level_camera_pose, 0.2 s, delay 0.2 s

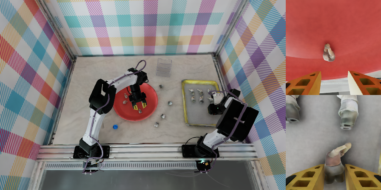R 429 927 422, -4 95 32, 100 1 8, 23. L -36 893 430, 18 88 -43, 96 -7 26, 33. Camera 946, -2 86 50, 100 2 0
R607732355496595532600501508023 L491723358518588457596493526033

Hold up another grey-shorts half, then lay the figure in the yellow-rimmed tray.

R607732355496595532600501508043 L490728356520587455594496534033
